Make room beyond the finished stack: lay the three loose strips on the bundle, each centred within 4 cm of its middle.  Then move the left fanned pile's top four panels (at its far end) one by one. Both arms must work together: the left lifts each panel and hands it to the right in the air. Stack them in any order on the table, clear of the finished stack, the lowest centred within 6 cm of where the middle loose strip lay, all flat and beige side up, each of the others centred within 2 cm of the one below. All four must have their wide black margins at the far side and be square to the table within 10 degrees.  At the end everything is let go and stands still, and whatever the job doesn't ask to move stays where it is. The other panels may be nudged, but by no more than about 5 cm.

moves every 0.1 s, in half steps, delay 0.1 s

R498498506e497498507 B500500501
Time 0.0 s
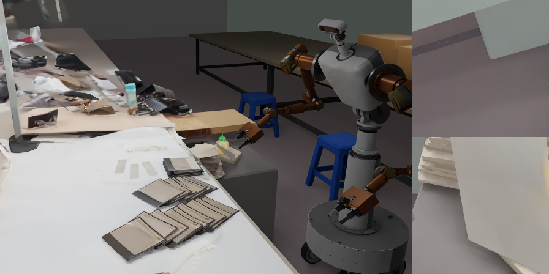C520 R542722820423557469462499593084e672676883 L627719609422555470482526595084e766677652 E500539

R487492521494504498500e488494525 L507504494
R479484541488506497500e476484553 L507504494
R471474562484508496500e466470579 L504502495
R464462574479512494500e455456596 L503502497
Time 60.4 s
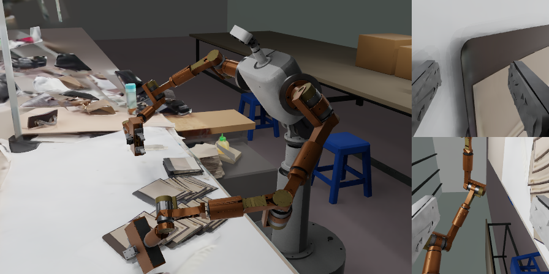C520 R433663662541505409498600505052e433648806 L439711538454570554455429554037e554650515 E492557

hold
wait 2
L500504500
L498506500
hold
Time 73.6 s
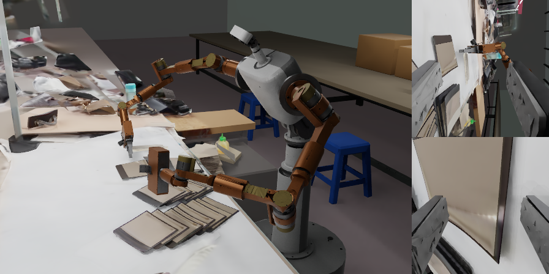C520 R403706743524571433477571567041e441626847 L442660612449514585504402519035e556650515 E492557

R496484507
R498478508
R496472509
R497484505
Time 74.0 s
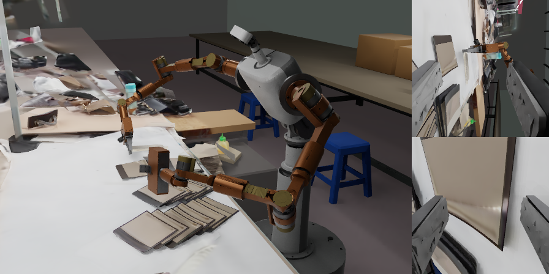C520 R402701745524571433477571567041e442623848 L442660612449514585504402519035e556650515 E492557

hold
hold
hold
R507496473494500499500e498508493
R524480405477498494500e489536470
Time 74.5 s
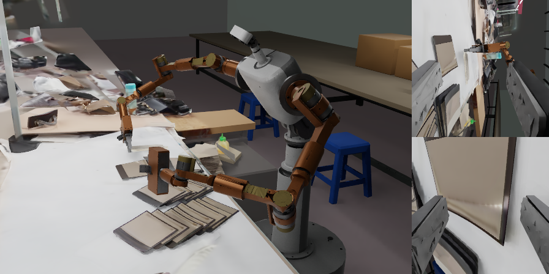C520 R402700744523570433477571567041e441623848 L442660612449514585504402519035e555650515 E492557

R548454322455496489500e481570435
R571424262442494483500e473590402
R589396238439492478500e470590375
R599374247442490477500e472580359
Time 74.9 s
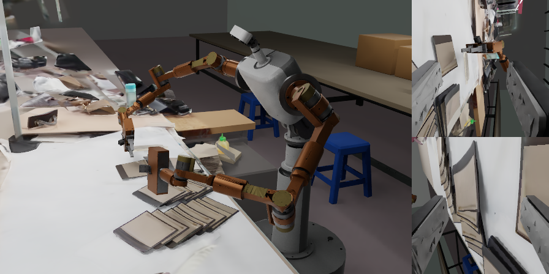C520 R413689706531542415484591539041e438636834 L442660612449514585504402519035e555650515 E492557

R599370280450490477500e480560361
R585392338464492480500e485538387
R558428401478494488500e492520426
R522472462491498496500e497508470
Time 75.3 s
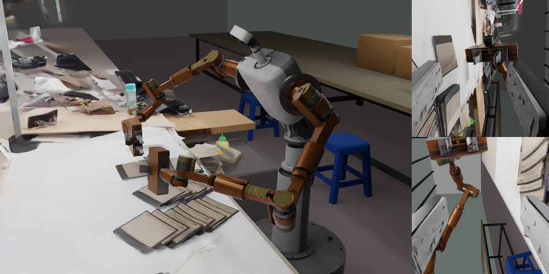C520 R432665664540508409497600507041e434648809 L442660611449514585504402519035e556650515 E492557

R502494492
hold
hold
hold
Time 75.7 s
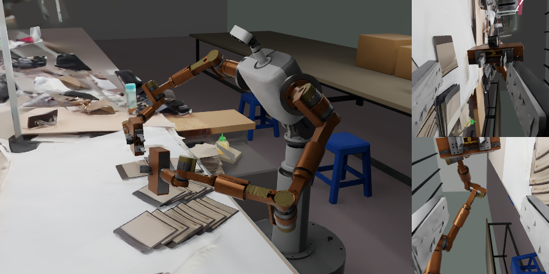C520 R433662661541505409498600504041e433648805 L442660611449514585504402519035e557650514 E492557

L500516485495500495500e502494494
L500556446488494484500e515484483
L505600394476486475500e535472470
L517630345468480465500e548462459
L532642312465476460500e555456456
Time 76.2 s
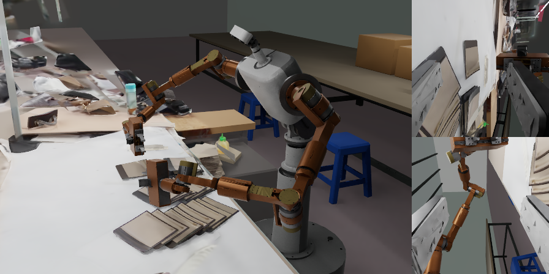C520 R433662661541505409498600504041e433648806 L443674596446531578489405530035e561646510 E492557

L546636291461472459500e558452459
L555614295464470462500e553452464
L552582330471476470500e542460474
L536548392482484481500e524476486
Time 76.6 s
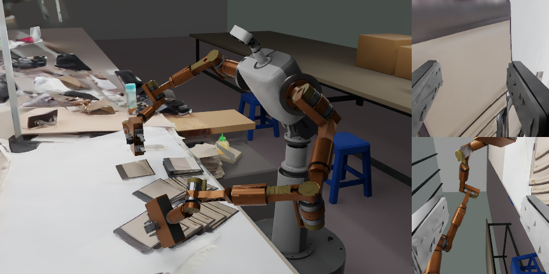C520 R433662661541505409498600504041e433648806 L452701554447565555455424547035e571637503 E492557

L515516458494494492500e510490494
L504504493
hold
hold
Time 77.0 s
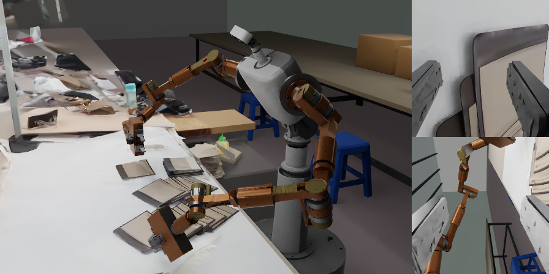C520 R433662661541505409498600504041e433648805 L456705544448571548448429548035e575635501 E492557

hold
L494508509
L486514515
L483516518
L483516516
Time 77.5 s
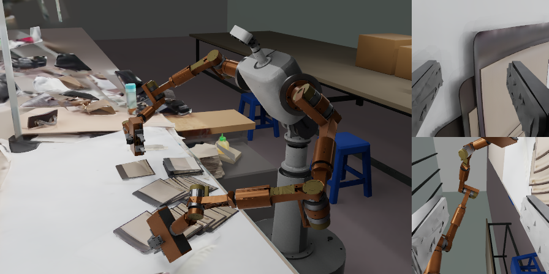C520 R433662661541505409498600504041e433648805 L454708546449571549448429548035e573636502 E492557

L491512512
L491512512
L487518511
L489518512
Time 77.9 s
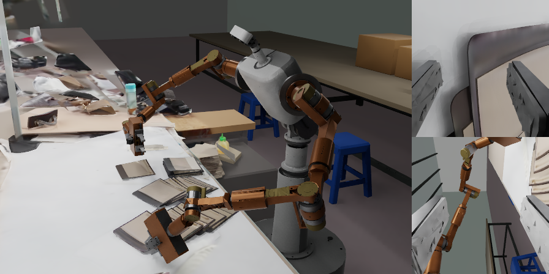C520 R433662661541505409498600504041e433648805 L452711549449571549448429548035e570638503 E492557

L488508513
L486502515
L484500514
L484500512
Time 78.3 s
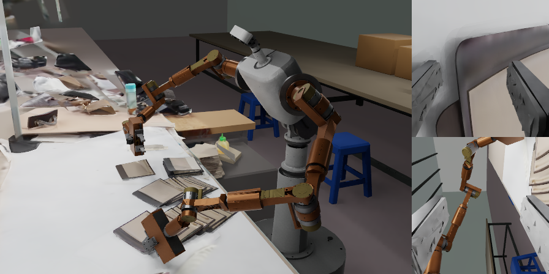C520 R433662661541505409498600504041e433648805 L449712552449571549448429548035e567640505 E492557

L484500512
L486500515
L494494509506498508488
L500490500512498516488
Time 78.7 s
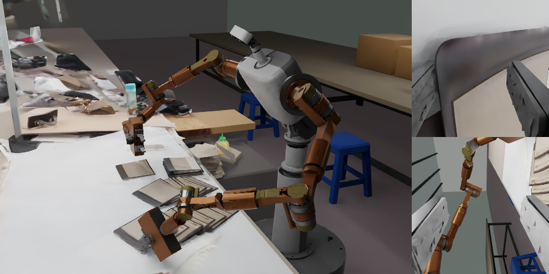C520 R433662661541505409498600504041e433648805 L446711554447569549449428548032e565642506 E492557

L505488497520500520486
L505484497524500521488
L504482499524498521489
L502480501523498522492
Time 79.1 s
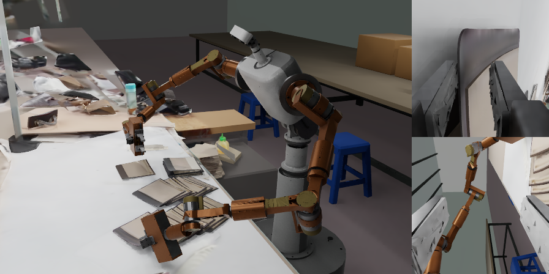C520 R433662661541505409498600504041e433648806 L445707554437551559464414535010e572649508 E492557

L501478502520500520491
L501476504519500515493
L498472506513500512500
L499472504508500508500
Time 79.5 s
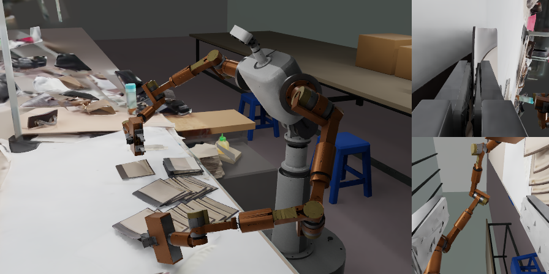C520 R433662661541505409498600504041e433648806 L445702554431535564475406524001e577657512 E492557

L499476502507500506500
L500476500505500505500
L500474500505500505500
L500472500507500506500
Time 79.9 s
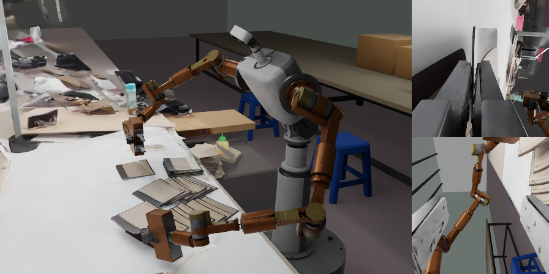C520 R433662661541505409498600504041e433648806 L445696554430529565479404520001e578658512 E492557

L500476500505500505500
L500488500
hold
hold
